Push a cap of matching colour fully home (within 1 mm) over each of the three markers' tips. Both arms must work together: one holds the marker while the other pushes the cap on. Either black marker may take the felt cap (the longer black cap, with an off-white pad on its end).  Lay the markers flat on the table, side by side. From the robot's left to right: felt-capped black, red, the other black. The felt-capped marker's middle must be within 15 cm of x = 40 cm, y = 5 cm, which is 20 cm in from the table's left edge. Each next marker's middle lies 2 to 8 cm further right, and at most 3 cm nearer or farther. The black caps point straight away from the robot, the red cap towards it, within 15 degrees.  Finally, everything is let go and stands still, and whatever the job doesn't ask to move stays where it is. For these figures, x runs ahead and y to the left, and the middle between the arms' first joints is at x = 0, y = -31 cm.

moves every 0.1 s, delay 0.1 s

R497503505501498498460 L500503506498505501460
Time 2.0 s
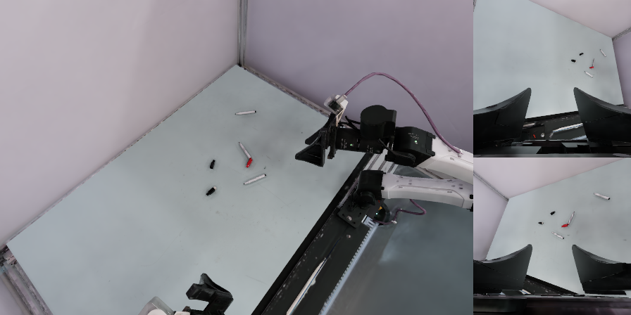C559 R543648355413534536548540578091 L471645262446546570561464571091

R495506510501495495460 L501507512495510502460
R489511519503491492460 L501512523492517504460
R484512525504488491483 L502516533490522506482
R478507528506484493487 L503515542490526508487
R474499530508481496500 L504513547492527510500
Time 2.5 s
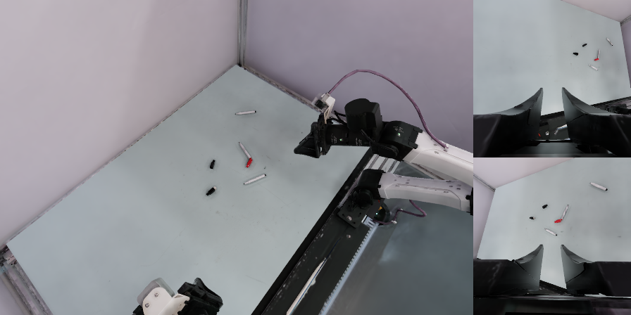C559 R542658362419548533552536577038 L471650267455554571569471566037

R477485523510483502500 L502505538496521510500
R475483525511483503500 L501503538498521510500
R475483527512483502500 L501503540497522510500
R477484525511486502500 L501499534499519509500
R477490530510486500500 L502499539499520509500
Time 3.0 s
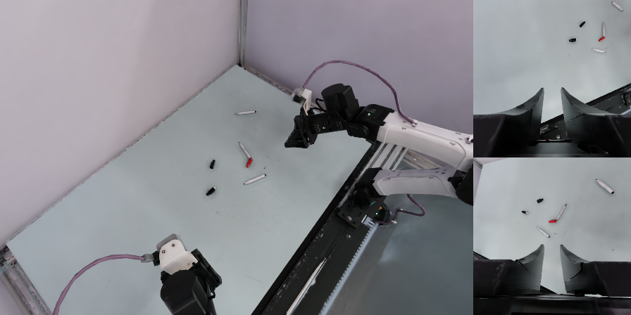C559 R536664372421557521544530585036 L472659280471563572585482549035

R478493530510485499500 L500496543499522509500
R479488528509487501500 L500487539502519509500
R478493530509487499500 L500488544502521509500
R479496531509486498500 L501491545501523509500
R481493527508488499500 L502490540502520508500
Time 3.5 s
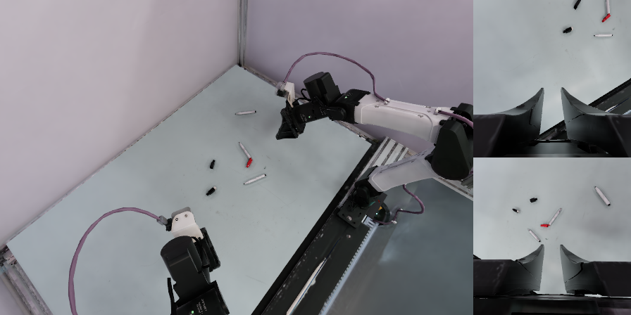C559 R530668382423562514535523591036 L473666291484571569594490532035

R481498529507487497500 L502494543500521508500
R483501528506487495500 L503496543499523508500
R484498524505488497500 L502492539501520507500
R484502527505488496500 L503497541499521507500
R485505526504487494500 L505500540497523507500
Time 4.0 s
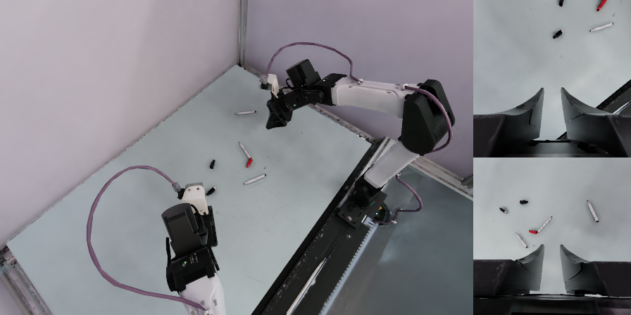C559 R523671394426567509526516595036 L473671304495576565599496511035

R486500522504488496500 L505496537499520506500
R484503526504488495500 L506502537497522505500
R487507525503487493500 L507505534494523505500
R488502522503489495500 L506501531496520504500
R487507525503489494500 L508505534495522504500
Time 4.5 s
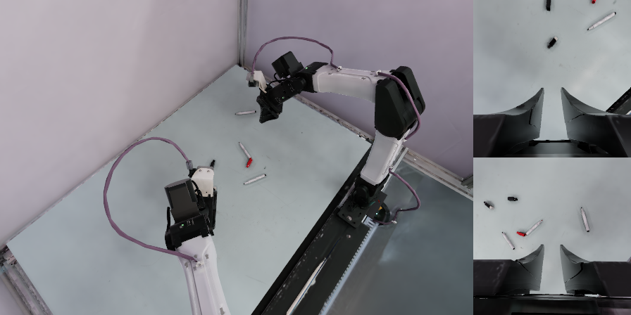C559 R516676407432573503515509598036 L472676320505581558599503487035

R490510525502488492500 L509509531493523504500
R490505523502490494500 L508504528495520503500
R490509526503490492500 L509508530494521503500
R493513524502489490500 L510511528492523503500
R493508521503491492500 L508505525494520503500
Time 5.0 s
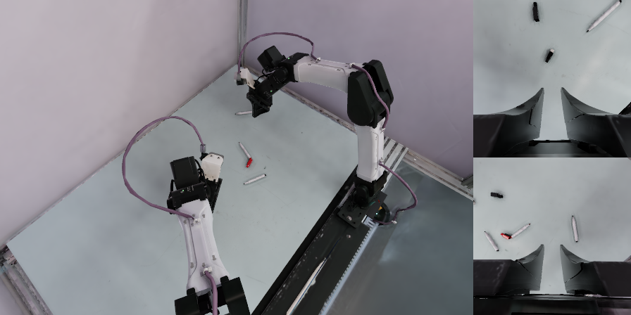C559 R511681415438578498506507600036 L473681330512586550595505468035

R493513523503490491500 L509511526493521503500
R498516517501490490500 L511513519491521502500
R495511519502491491500 L510510521492519502500
R497513515502491492500 L510512517492519502500
R502513508500492491500 L511511508491518501500
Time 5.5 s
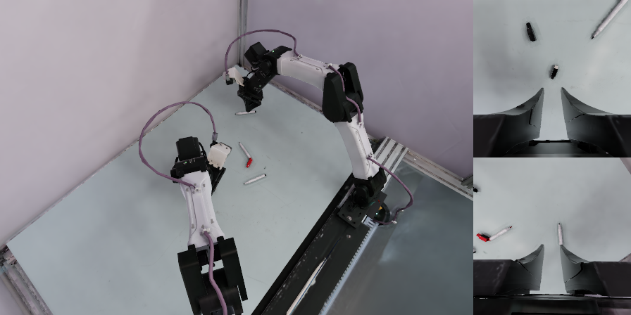C559 R506687426445583496496502600036 L473688342517590539586506449035

R502510507500492492500 L509508506492516501500
R502507507500493493500 L508506504494514501500
R504506504500494494500 L508505501494512501500
R505505500500495494500 L507504499495512501500
R505505498500495495500 L507503500495511501500
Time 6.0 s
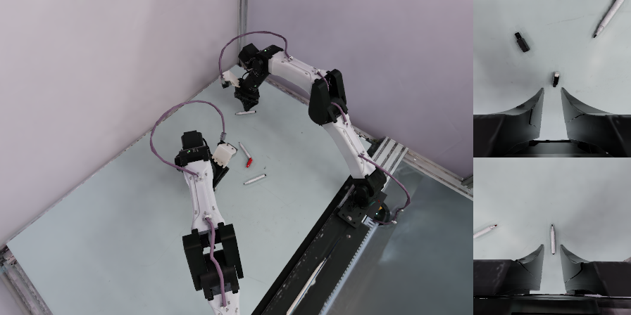C559 R505693431451587494489501599036 L474693346520593529577503436035

R504504498500495495500 L506503498495511501500
R502505499500494495500 L506504498495511501500
R501504498500495496500 L506503497495510501500
R502502495499496497500 L506500496496507501500
R504500492498497497500 L506497496497505500500
